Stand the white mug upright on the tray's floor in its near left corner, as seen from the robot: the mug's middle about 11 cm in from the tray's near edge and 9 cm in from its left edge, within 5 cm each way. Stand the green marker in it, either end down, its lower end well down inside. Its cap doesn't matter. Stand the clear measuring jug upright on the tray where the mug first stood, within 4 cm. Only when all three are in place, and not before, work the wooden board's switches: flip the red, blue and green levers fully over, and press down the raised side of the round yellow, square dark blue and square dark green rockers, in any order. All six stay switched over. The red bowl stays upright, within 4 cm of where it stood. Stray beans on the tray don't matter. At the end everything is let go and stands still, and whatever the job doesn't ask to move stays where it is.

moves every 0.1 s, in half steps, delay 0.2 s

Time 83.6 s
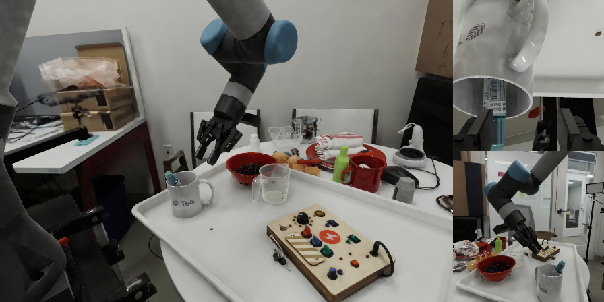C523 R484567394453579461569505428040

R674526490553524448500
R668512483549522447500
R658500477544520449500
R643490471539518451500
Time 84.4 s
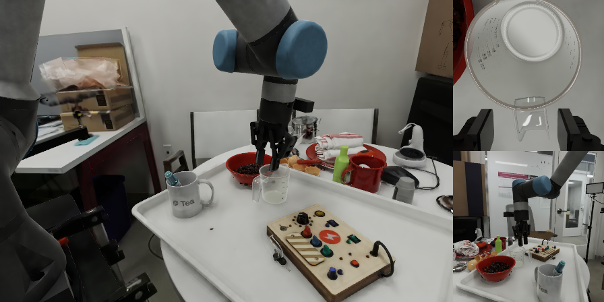C523 R522570392488599502559509420040

R524496488506504491500
R512500492
R505500493
R500502494
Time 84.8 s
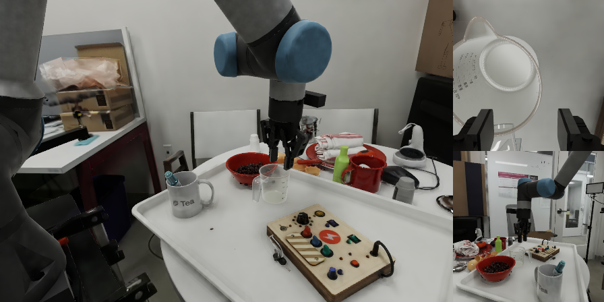C523 R527569391495600507558509419040

R500502496
R500502496
hold
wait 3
R501512503
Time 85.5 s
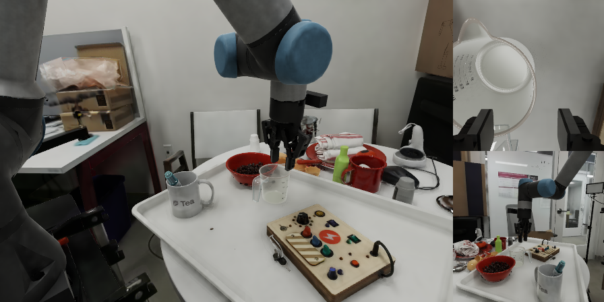C523 R527569390495600507557509418040

R505524504
R507534505
R510544506
R512548507
R514550508
R514550508
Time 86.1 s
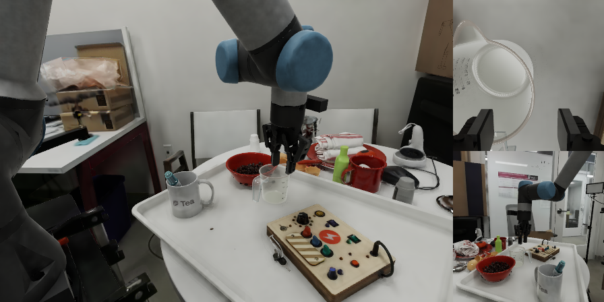C523 R528573390495600507557509418040

R514550508
R512542507
R510536506
R509530506
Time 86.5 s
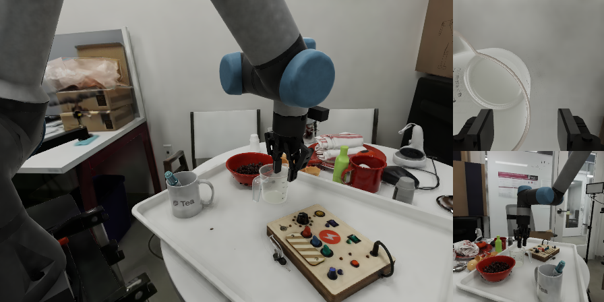C523 R529578391495600507557509418040

R507526505
R507522505
R505516504500500500493
R505508504500500500493
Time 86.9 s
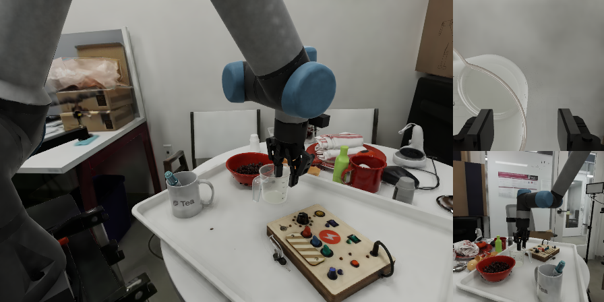C523 R530581391495600507557509418040

R503504503500500500460
R503500503500500500460
R503498503500500500466
R503496503500500500467
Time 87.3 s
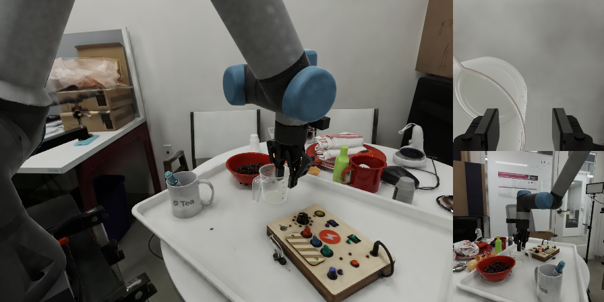C523 R530582391495600507557509418033

R503492503500500500481
R503488503
R503450503
R503412503
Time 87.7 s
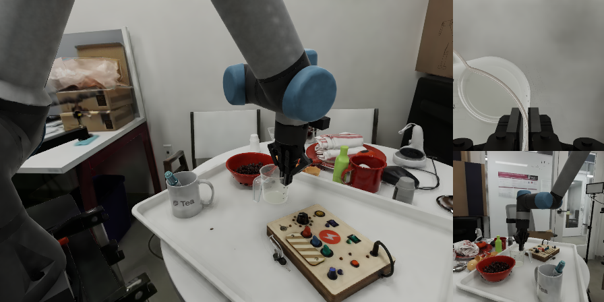C523 R530582391494600507557509418004

R503416503
R503432503
R503456503
R503476503
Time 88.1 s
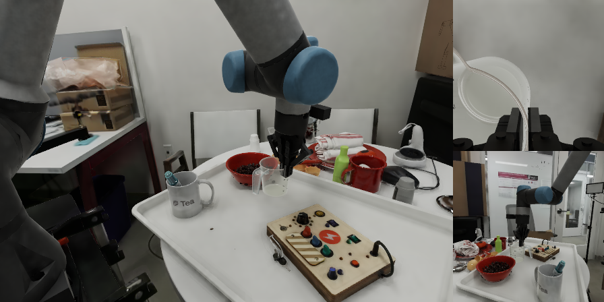C523 R530574391494600507557509418004

R503488503
R503498503
R501504503
R501508503
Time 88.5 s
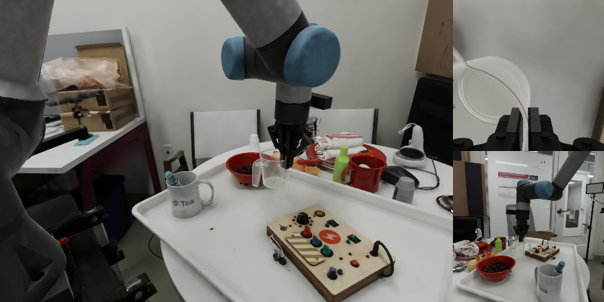C523 R530570391495600507557509418004

R499510502
R500510500
R498508499
R498506499
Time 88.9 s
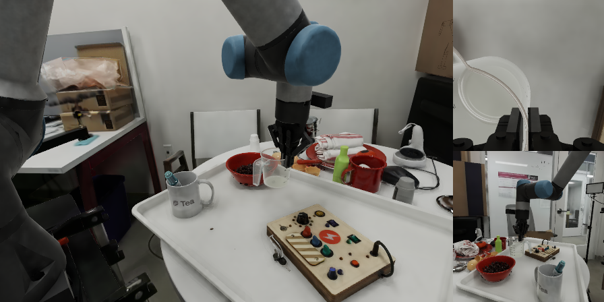C523 R531570392495600507557509418004

R498504499
hold
hold
hold
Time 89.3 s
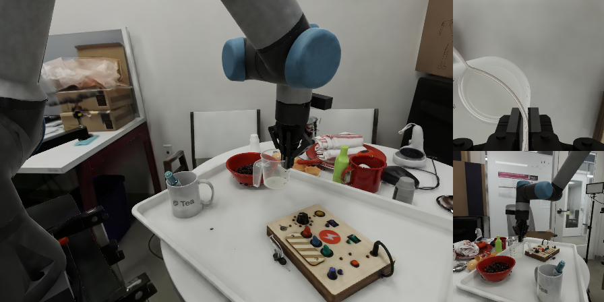C523 R531571392495600507557509418004

hold
R494498483500504500496
R482494443500514500496
R460490389500530500496
R433486333500548500496
R401486295501562498496
R373488279501572498496
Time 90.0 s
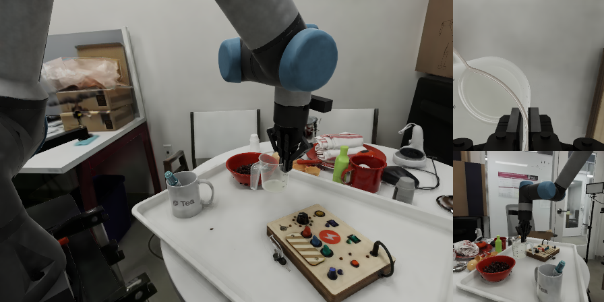C523 R528571384495600507551509415004

R392492328501558498496
R383496345501558498496
R387500373501552498496
R402500400500542500496
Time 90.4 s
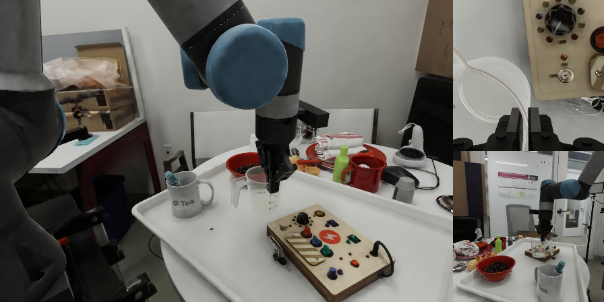C523 R514570360497600508527509404004

R429500431500530500496
R456500459500520500496
R477498478501510498496
R492498488501506498496
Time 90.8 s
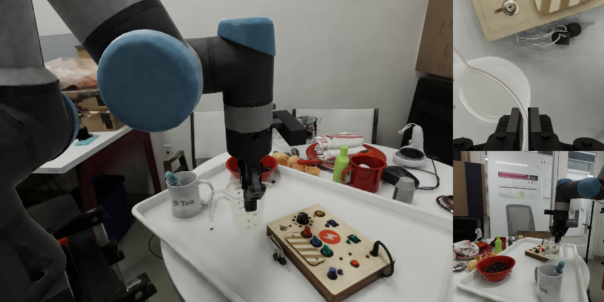C523 R503570349498600509512509401004

R499498493
R501498496
hold
hold
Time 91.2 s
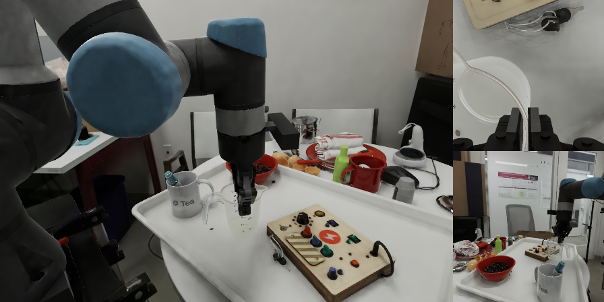C523 R502570347499600509510509401004

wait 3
R499512502
R500524500
R500536500
R497544501
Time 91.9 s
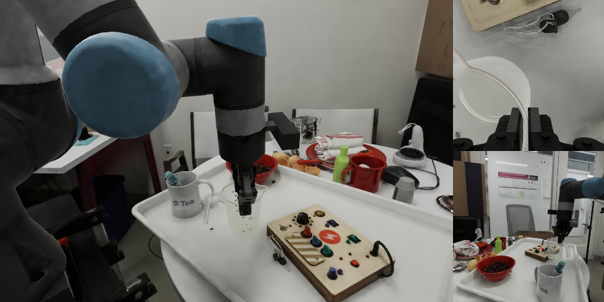C523 R502570347500600509509509401004

R497548501
R497552501
R497552501
R496544500
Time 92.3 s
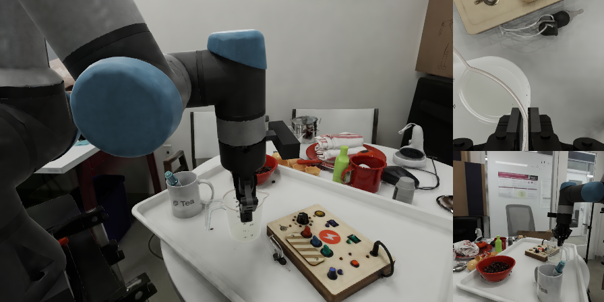C523 R502575347500600509509509401004

R496534500
R496526500
R496520500
R496516500
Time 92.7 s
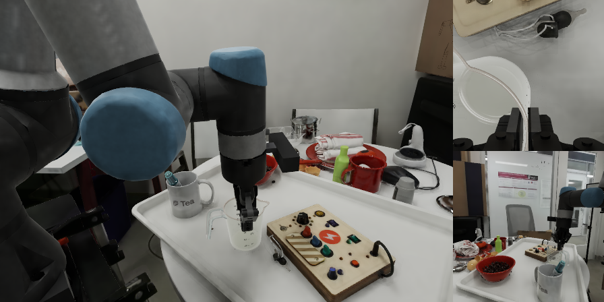C523 R502580347500600509509509401004

R497512501
R497510501
R497508501499500502530
R497506501499500502530
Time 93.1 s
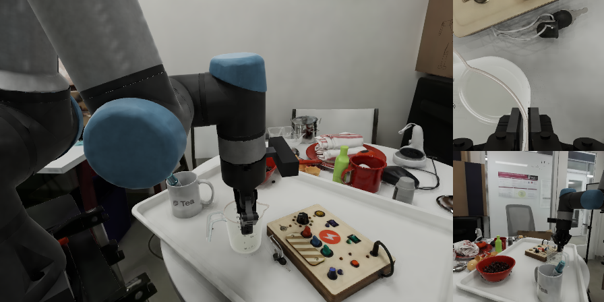C523 R502581347500600509509509401004

R497506501499500502530
R497504501499500502530
R497504501500500500516
hold
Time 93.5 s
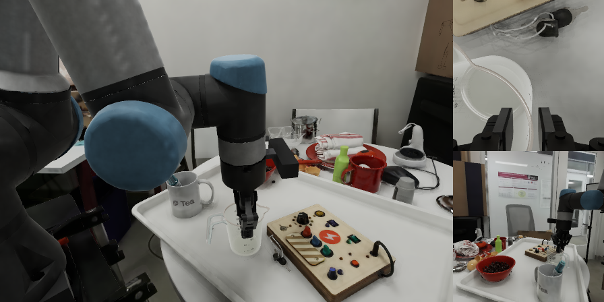C523 R502582347499600509509509401032

hold
hold
hold
hold
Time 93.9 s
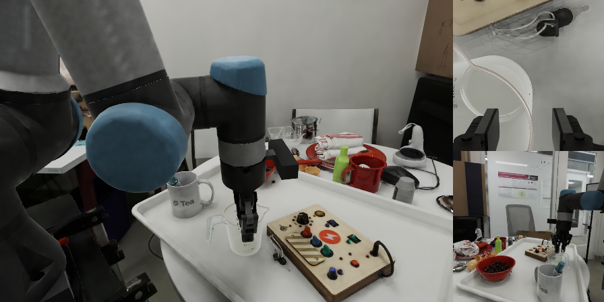C523 R502582347500600509509509401034

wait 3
R500478500
R503456499
R503436499500500500466
R503420499500500500466
R504434500500500500466
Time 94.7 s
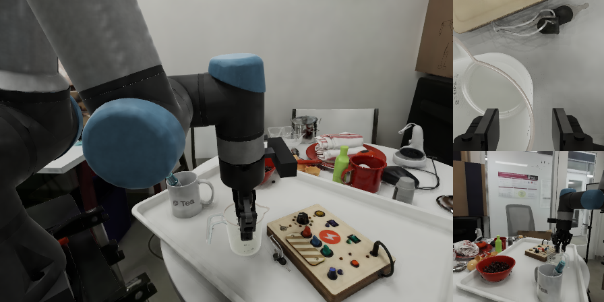C523 R501579347499600509509509401034

R504452500
R504470500500500500481
R506484500
R506490500
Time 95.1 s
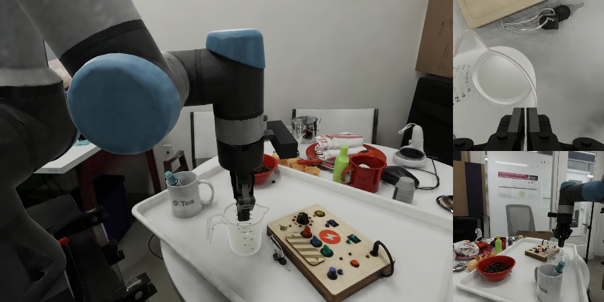C523 R501572347499600509509509401001

R506494500
R506496500
R504496500
hold
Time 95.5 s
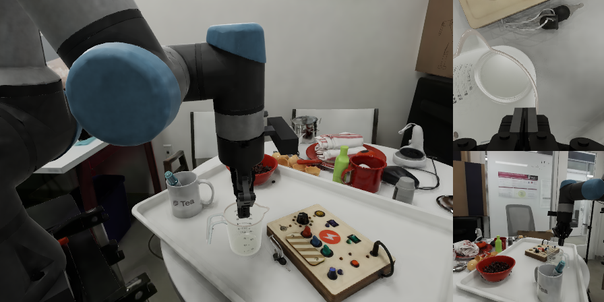C523 R502571347499600509509509401001

hold
hold
hold
hold
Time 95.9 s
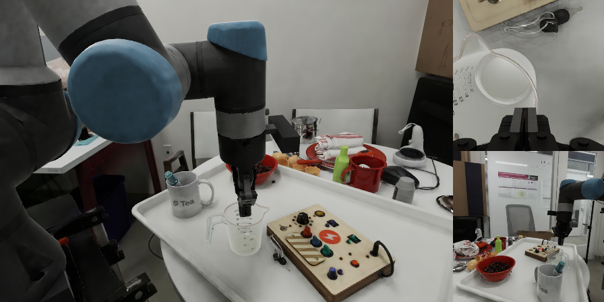C523 R502571347499600509509509401001

R518504503498496499499
R566506512496484499499
R630514526493470497499
R689528545488456497499
R724542564486446497499
R725552573486446497499
R686550568488454497499
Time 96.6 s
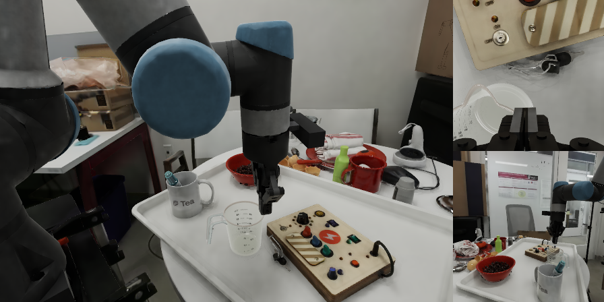C523 R519573350500600505522505403001

R626540551492468499499
R575528532494480500499
R536518517496490500499
R516512509
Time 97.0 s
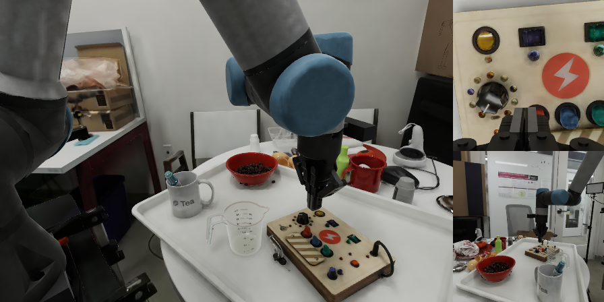C523 R540577358500600501539501408001

R505508504
R501506503
R499504502
R497504501
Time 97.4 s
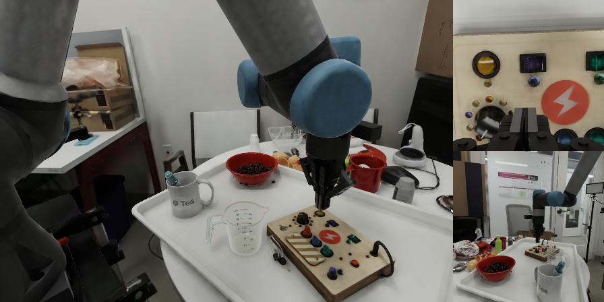C523 R542578359500600500540500409001

hold
hold
hold
hold
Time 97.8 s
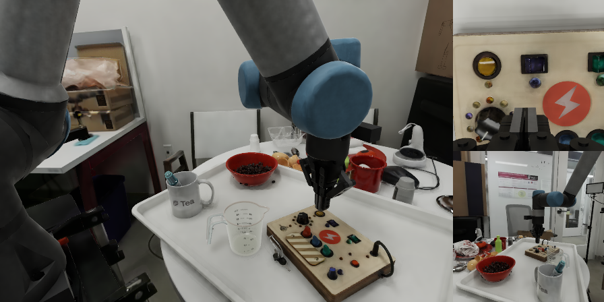C523 R542579359500600499541500409001

R499506508
R500514517502498501499
R500522526
R502528533
R503530536
R504532538500496500499
R504532538
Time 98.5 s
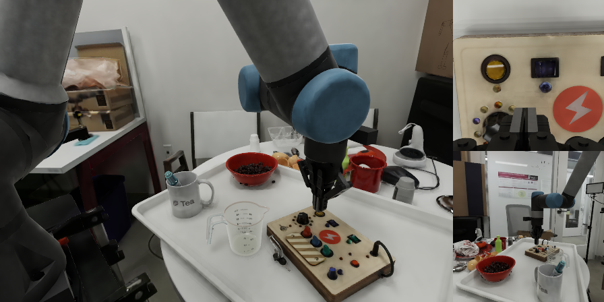C523 R542582362499600500541500409001

R505532536
R504530527
R503528519
R504524510
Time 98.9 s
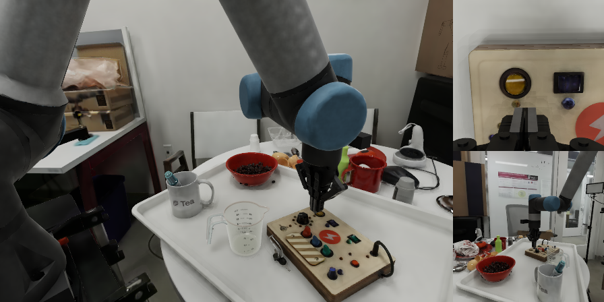C523 R542586366499600500543500409001

R504520506
R503514503
R504512501
R504508501
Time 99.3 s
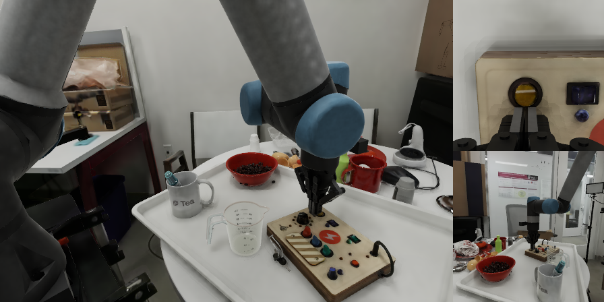C523 R542589367499600500543500410001

R504508501
R504506501
R504506501
R502504501
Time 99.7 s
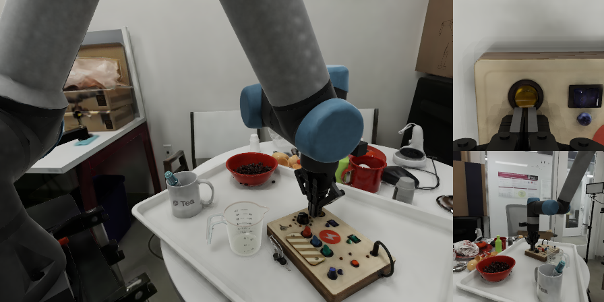C523 R542590367499600500543500410001

R502504501
R503492499
R500500500
hold
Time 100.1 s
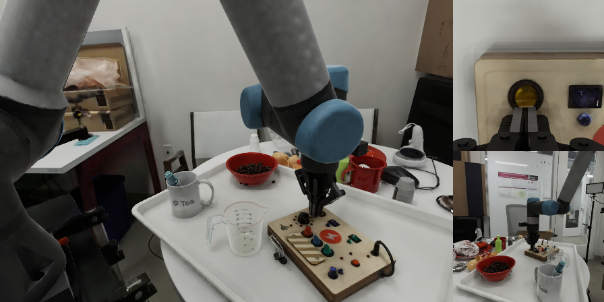C523 R542590367500600500543500410001

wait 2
R502488501
R502478501
R511478494
R522478487
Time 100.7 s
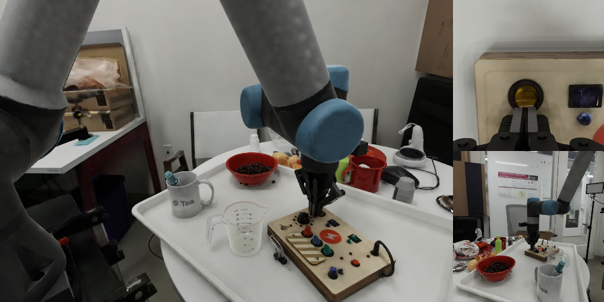C523 R542590367499600500543500410001

R533484483
R541486478
R546490476
R548492472
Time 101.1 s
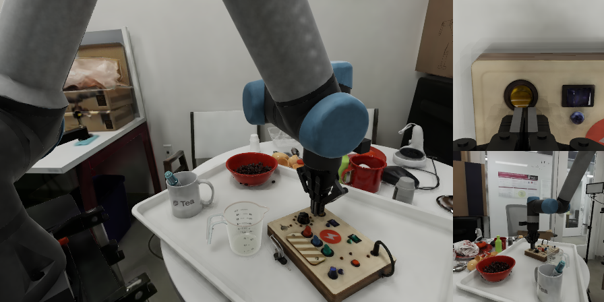C523 R544588366499600500543500410001

R538494476
R526500483
R515506489
R509510493
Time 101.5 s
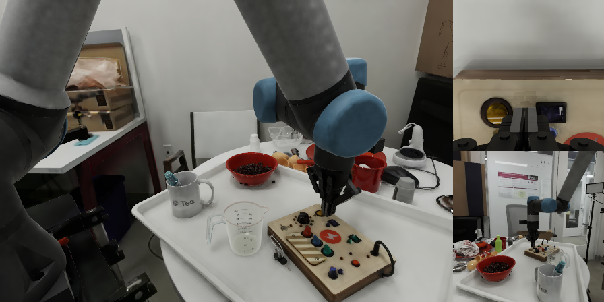C523 R549587364500600500543500410001

R507512494
R506512496
R506510496
R506508496
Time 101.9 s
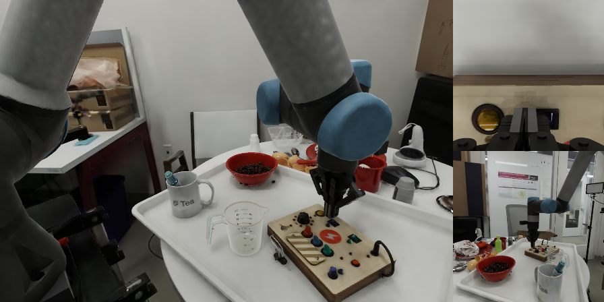C523 R549588363499600500543500410001

R506506496
R504506495
R504504495
R504504495
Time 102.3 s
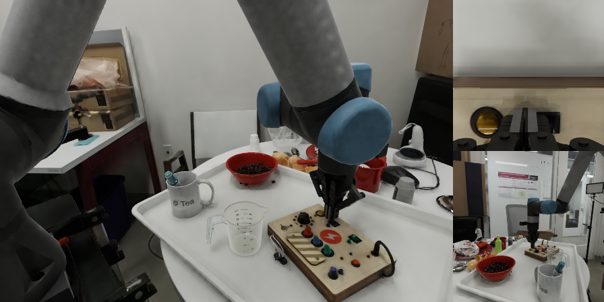C523 R549589363499600500543500410001

R504504495
R503492493
R504482491
R507480483
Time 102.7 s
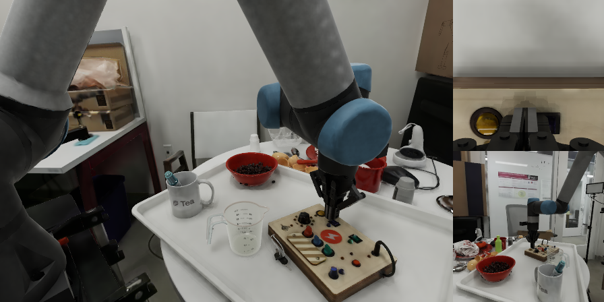C523 R550589363500600500543500410001

R512480477
R516484472
R517486468
R518488466
R520488465
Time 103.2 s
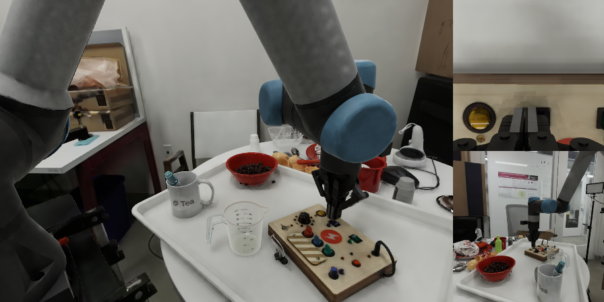C523 R550588361499600500543500410001

R520490465
R521490463
R521492463
R521492463
